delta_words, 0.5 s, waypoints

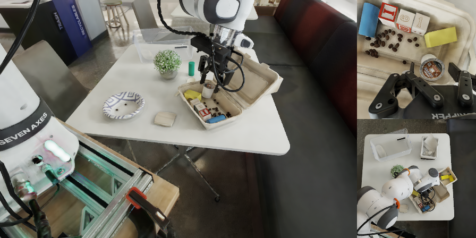R 111 391 570, -20 97 -9, -64 -6 77, 70. Camera 441, -1 70 71, 100 2 0

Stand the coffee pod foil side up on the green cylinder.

R left 1 tipaway 0 close 45
